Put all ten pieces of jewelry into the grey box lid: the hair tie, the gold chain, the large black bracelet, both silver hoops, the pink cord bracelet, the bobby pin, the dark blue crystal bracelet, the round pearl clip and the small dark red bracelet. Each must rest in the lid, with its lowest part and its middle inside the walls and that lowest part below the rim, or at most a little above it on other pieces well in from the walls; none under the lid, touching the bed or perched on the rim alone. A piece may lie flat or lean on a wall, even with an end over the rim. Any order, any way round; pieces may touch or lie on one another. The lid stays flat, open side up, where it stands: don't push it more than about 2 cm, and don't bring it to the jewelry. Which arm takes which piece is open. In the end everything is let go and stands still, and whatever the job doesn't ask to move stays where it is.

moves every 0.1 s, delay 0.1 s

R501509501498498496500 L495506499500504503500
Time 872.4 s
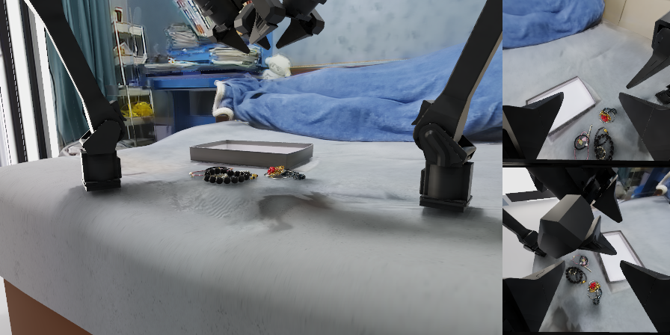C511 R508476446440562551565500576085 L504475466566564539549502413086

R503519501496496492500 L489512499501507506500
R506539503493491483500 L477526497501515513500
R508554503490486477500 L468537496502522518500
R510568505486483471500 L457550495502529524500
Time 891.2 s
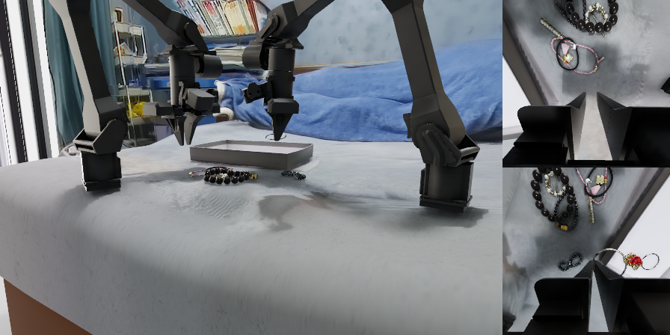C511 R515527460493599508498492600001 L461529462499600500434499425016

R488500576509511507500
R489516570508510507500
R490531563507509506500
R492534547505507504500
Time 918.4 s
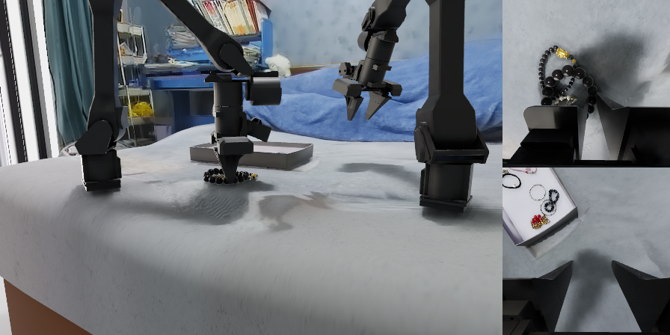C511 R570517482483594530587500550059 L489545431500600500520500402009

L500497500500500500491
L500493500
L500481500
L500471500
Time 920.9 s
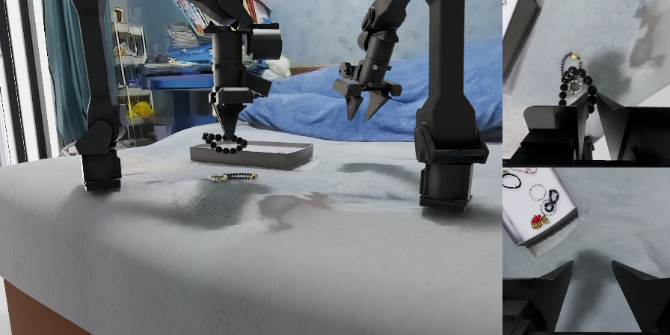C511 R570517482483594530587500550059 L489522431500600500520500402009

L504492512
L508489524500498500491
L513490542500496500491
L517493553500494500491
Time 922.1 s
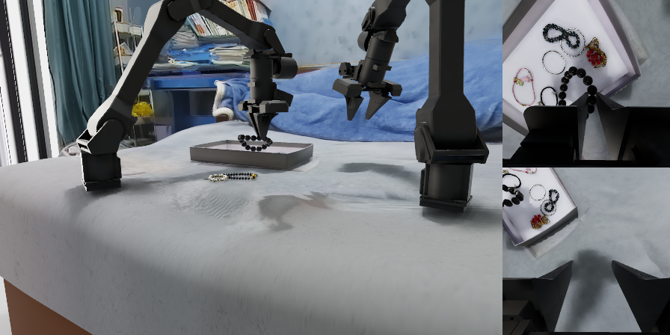C511 R570517482483594530587500550059 L507530486500600500539500408009

L503524505
L501515502
L500505501
L499502500
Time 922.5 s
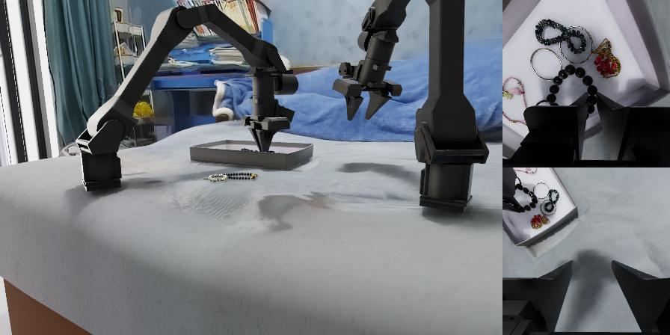C511 R570517482483594530587500550059 L508539488500600500539500408009

L500500500500499500525
L500500500500499501525
L500494499500500500522
L499489498
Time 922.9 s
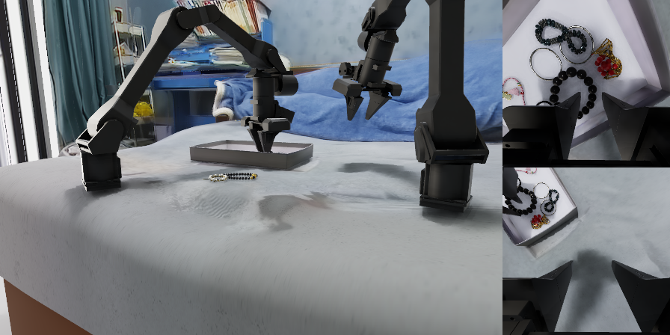C511 R570517482483594530587500550059 L508539488500600500540500408034

L493480488500498500500
L487475478500496500500
L477479461500492500500
L471485449500490500500
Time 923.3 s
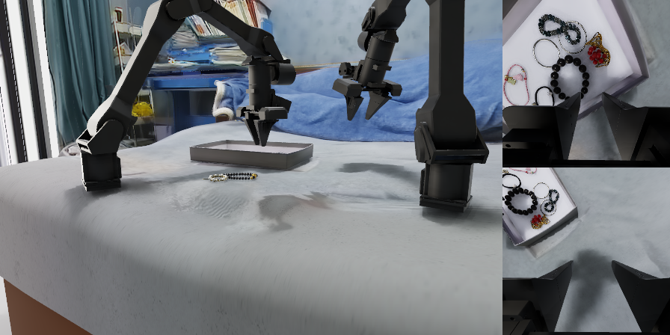C511 R570517482483594530587500550059 L504531482500600500543500410032

L465494439499488501520
L463500434499488501520
L463502435499488500509
L465501438500488500500
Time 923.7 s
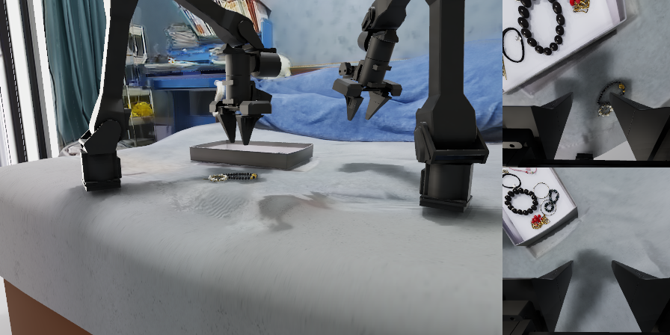C511 R570517482483594530587500550059 L490528457499600499557500418053

L471501450500490500500
L477501461500492500500
L486500478500496500500
L493500489
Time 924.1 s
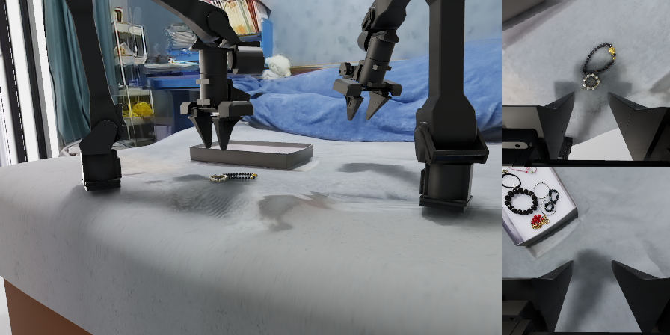C511 R570517482483594530587500550059 L480528439500600500566500425050

L498500498
L499500499
hold
hold
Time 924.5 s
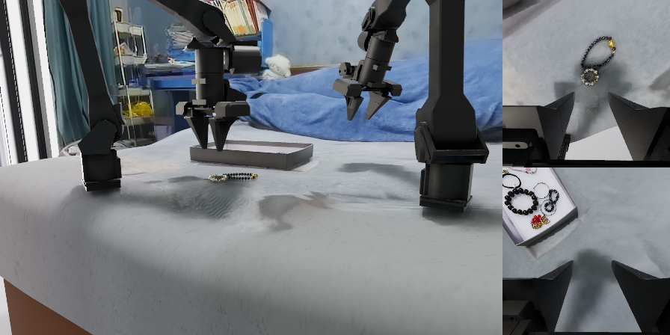C511 R570517482483594530587500550059 L479528437499600500567500425050

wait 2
L502506502
L504512504
L505521505
L506527505
L504528503
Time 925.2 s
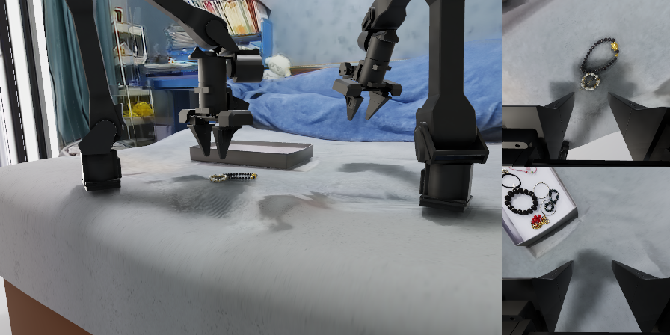C511 R570517482483594530587500550059 L480536439499600500567500426050

L501525501
L500518500
L500513500
L500507500
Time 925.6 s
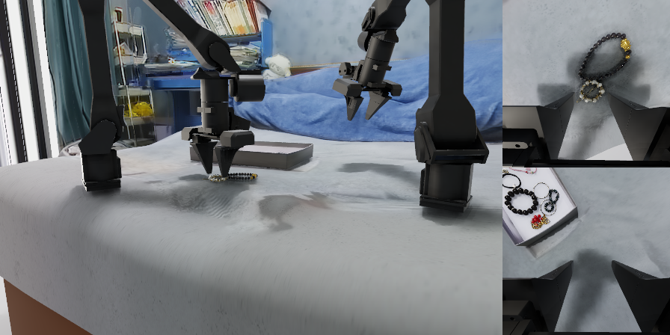C511 R570517482483594530587500550059 L481543439500600500567500426050

L500505500
L500503500
L500503500
L499502500500500500485
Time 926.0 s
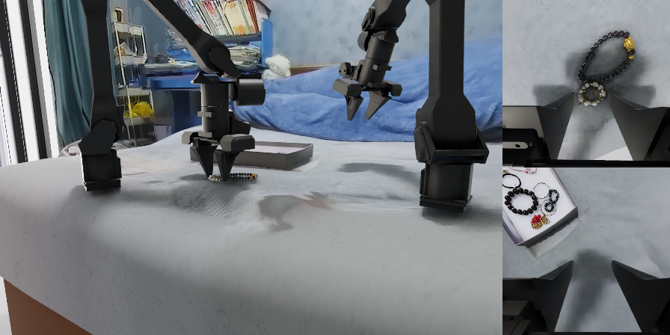C511 R570517482483594530587500550059 L481545439500600500567500426050

L500501500500500500485
L500500500500500500460
L500500500500500500463
L500500500500500500465
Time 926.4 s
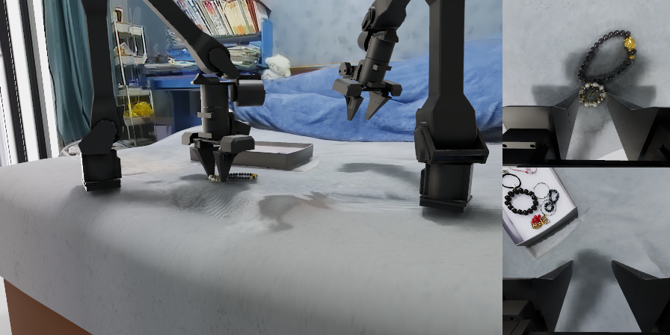C511 R570517482483594530587500550059 L481545439500600500567500426036

L500500500500500500466
L500497500500500500466
L500494500
L500484500
L500476500
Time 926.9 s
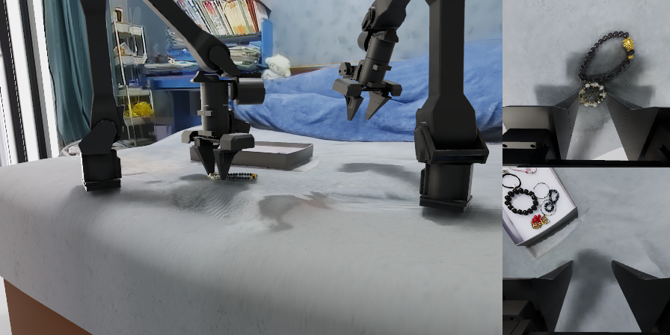C511 R570517482483594530587500550059 L481542439500600500567500426035

L500467500
L500463500
L500468500
L500476500
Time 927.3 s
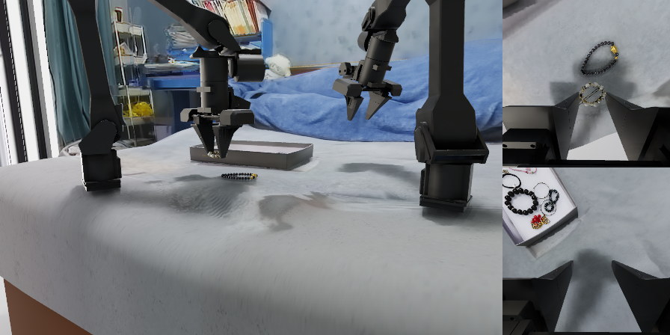C511 R570517482483594530587500550059 L481531439500600500567500426035

L500488500
L501495500
hold
hold
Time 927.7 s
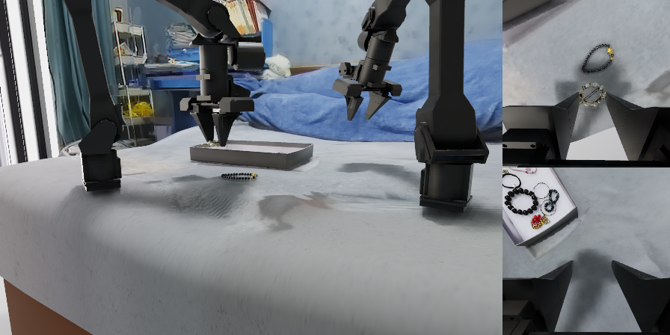C511 R570517482483594530587500550059 L481526439500600500567500426035

L503500508
L506500516
L512499534
L517499547
L522499562500499500490
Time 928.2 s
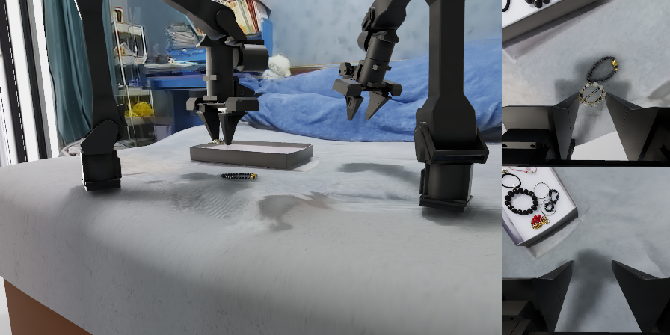C511 R570517482483594530587500550059 L484526448499600500567500426035

L525499568
L526506572501499500490
L525513570
L522522561500499500490
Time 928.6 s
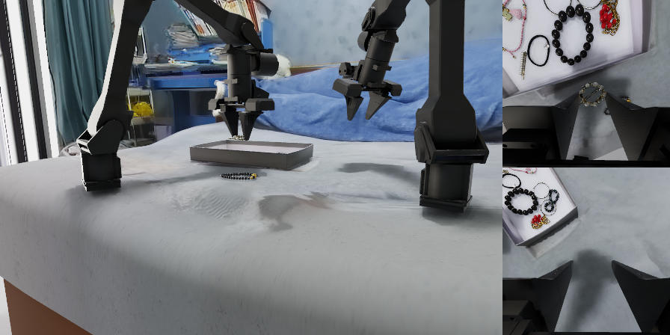C511 R570517482483594530587500550059 L494528476500600500568500427035

L519526552
L513521534
L508512520501499499490
L503504508501499499518
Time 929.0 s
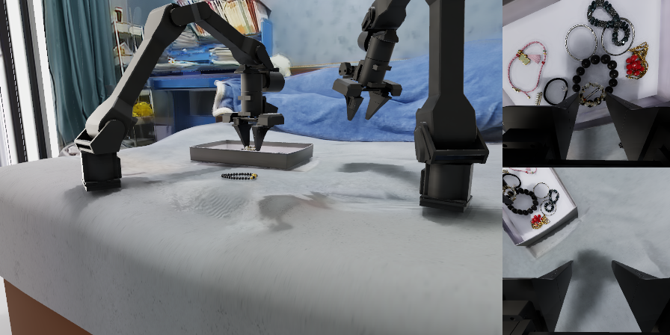C511 R570517482483594530587500550059 L500537494499600500569500428035

L501501503500500500518
L500495500500500500517
L500490498
L497484485500507500500
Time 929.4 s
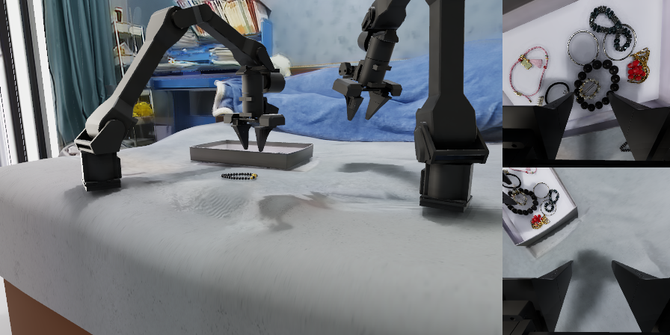C511 R570517482483594530587500550059 L501537495500600500569500428052

L494479472500514500500
L489483452500524501500
L486488439500530501500
L484495431500535501467
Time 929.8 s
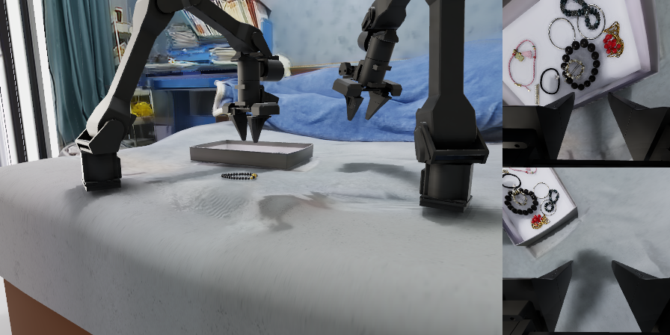C511 R570517482483594530587500550059 L498529481500600500550500414051

L484499430500535500467
L487501440500530500480
L489501450500525500500
L493500471500514500506
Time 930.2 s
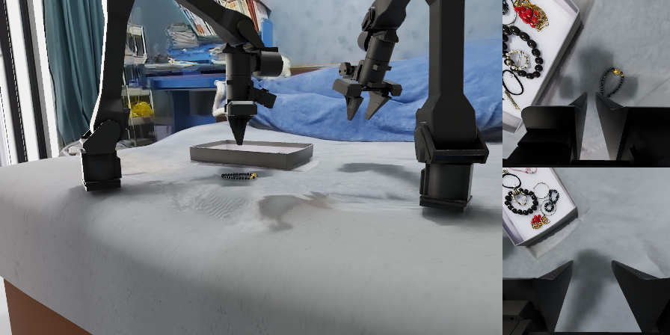C511 R570517482483594530587500550059 L492528456499600500508500400017

L496500486500507500500
L499500497
hold
hold
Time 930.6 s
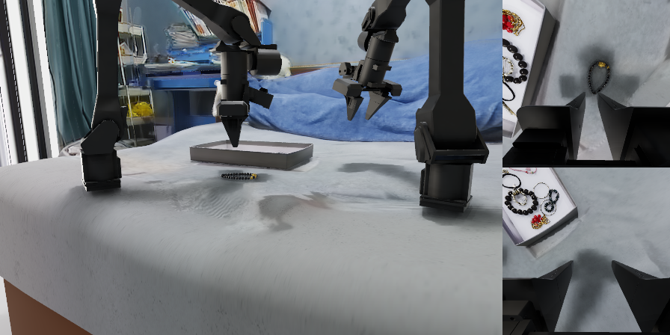C511 R570517482483594530587500550059 L491528450500600500498500400017

hold
L502506500500499500500
L505512500
L506521501500498500500
L506527501500497500500
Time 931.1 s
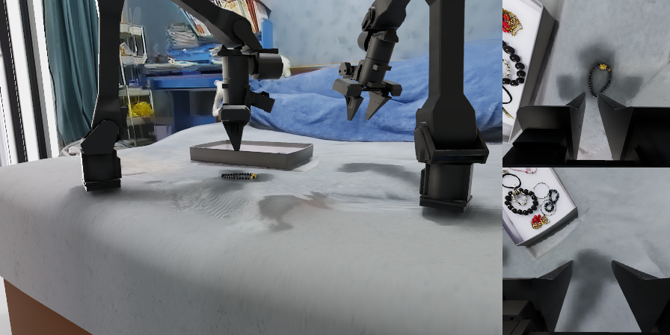C511 R570517482483594530587500550059 L492532450500600500498500400017

L503528500
L501525501
L500519500
L500513500
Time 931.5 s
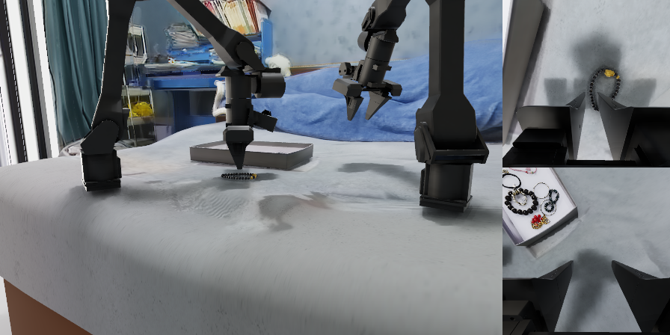C511 R570517482483594530587500550059 L493542450500600500501500400017

L500507500
L500505500
L501503500
L500502500
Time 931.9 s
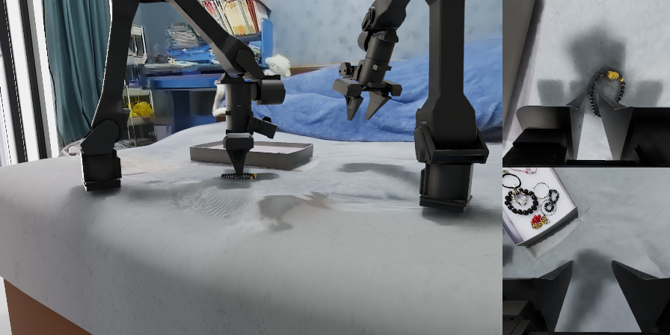C511 R570517482483594530587500550059 L493545450500600500501500400017

L500501500500500501483
L500501500500500501483
L500500500500500500495
hold
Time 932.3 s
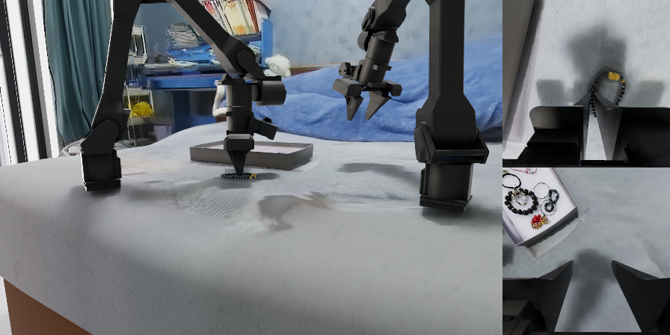C511 R570517482483594530587500550059 L493545451499600500501500400003

L499498499
L500495500
L500484500
L500475500
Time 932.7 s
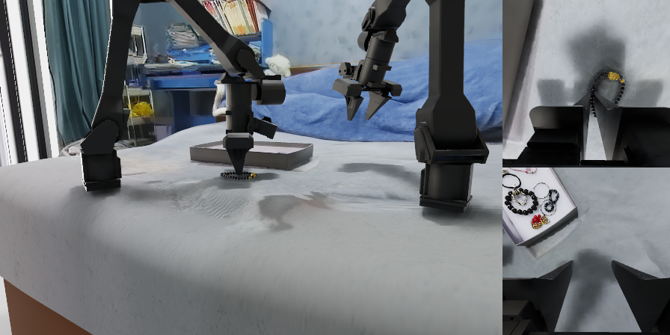C511 R570517482483594530587500550059 L493544450499600500501500400003

L501466500
L500462500
L500467501
L500475500
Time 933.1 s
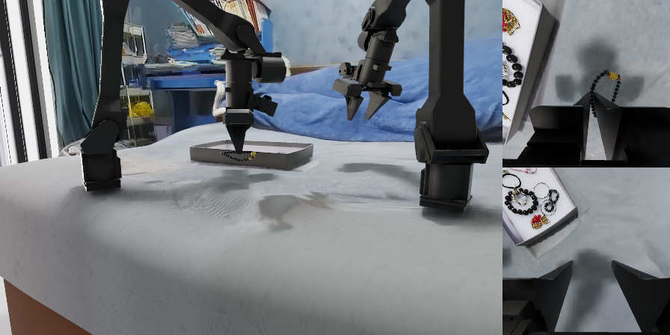C511 R570517482483594530587500550059 L493531450499600500501500400003

L500488500
L500495501
hold
hold
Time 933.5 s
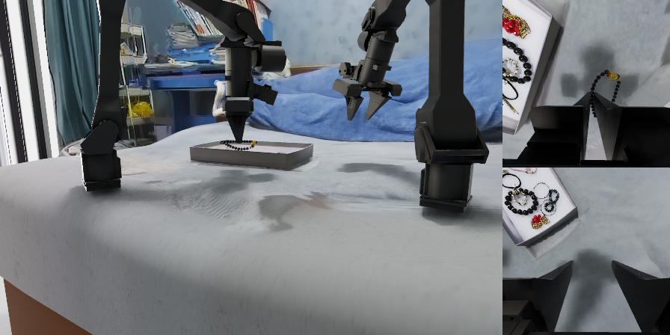C511 R570517482483594530587500550059 L493526450499600500501500400003

L498500509
L496500517
L493499536501499500497
L489499551
L485498565501498500497
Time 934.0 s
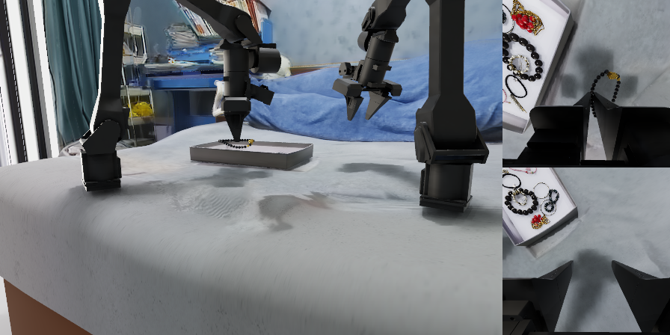C511 R570517482483594530587500550059 L491526460499600500502500400003

L483498572501497500497
L483498574500497500497
L483499573500498500497
L486510561501498500497
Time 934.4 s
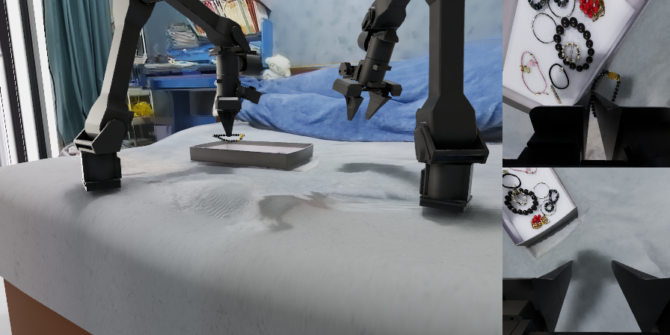C511 R570517482483594530587500550059 L484526489499600500506500400003

L489522550
L495530531
L497531517
L500521506
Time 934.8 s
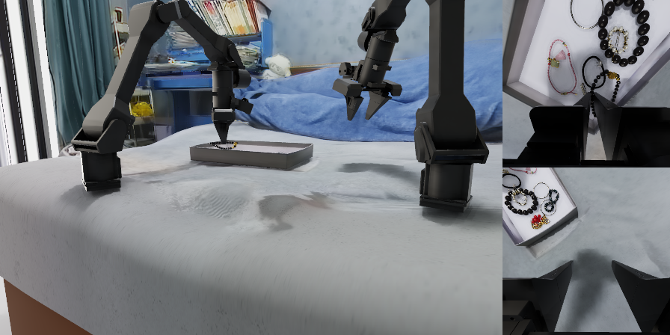C511 R570517482483594530587500550059 L480535506499600500507500400003

L500511502
L501502501500499499519
L501501499500499500519
L500491500500499500517
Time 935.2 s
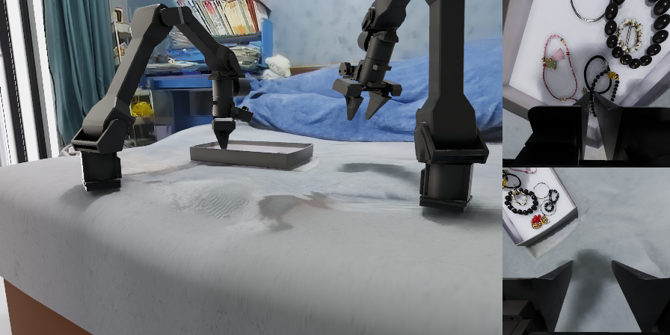C511 R570517482483594530587500550059 L480540507499600500507500400015

L498483500
L487468495504490492500
L476459489507481485500
L464457484510471477500
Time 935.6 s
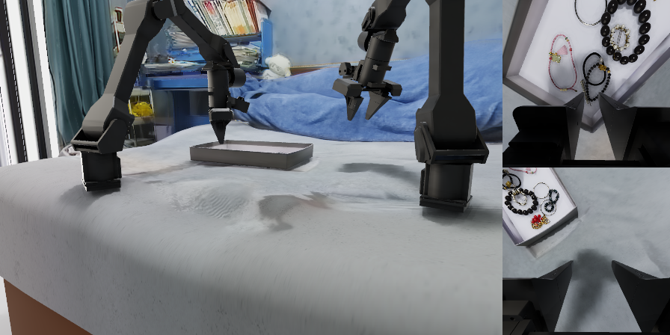C511 R570517482483594530587500550059 L477531505505600503516502401021

L456459480512465473500
L459473482511467474539
L465485484509472478539
L480494491506484487525
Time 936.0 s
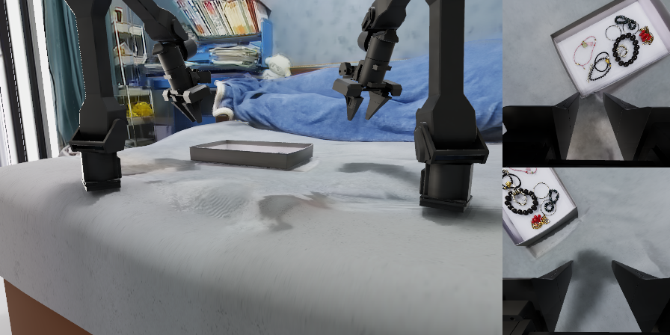C511 R570517482483594530587500550059 L461517498532591527559503419046

L491498497503493495500
hold
hold
hold
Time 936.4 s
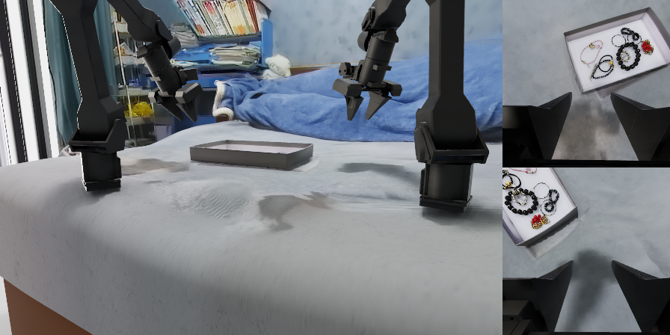C511 R570517482483594530587500550059 L457517496536587534567501426060

hold
hold
hold
hold
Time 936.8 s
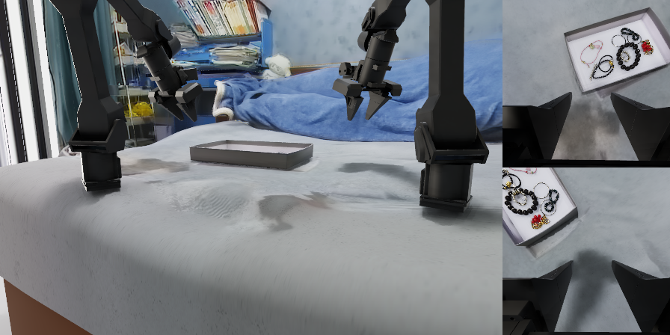C511 R570517482483594530587500550059 L457517496536587534567501426060

hold
hold
hold
hold
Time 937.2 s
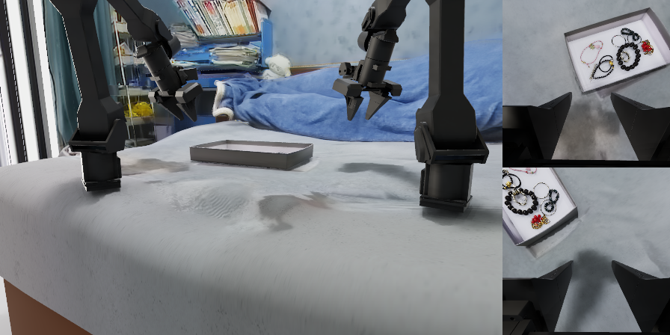C511 R570517482483594530587500550059 L457517496536587534567501426060

hold
hold
hold
hold
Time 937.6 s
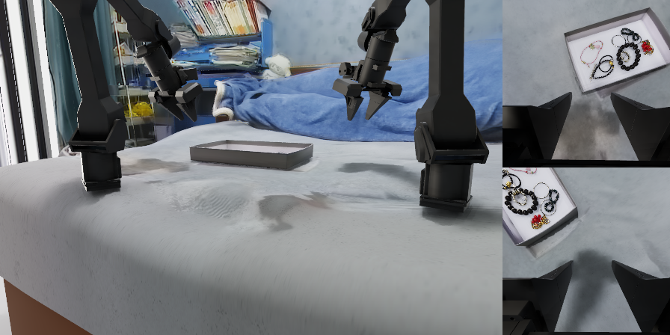C511 R570517482483594530587500550059 L457517496536587534567501426060

done
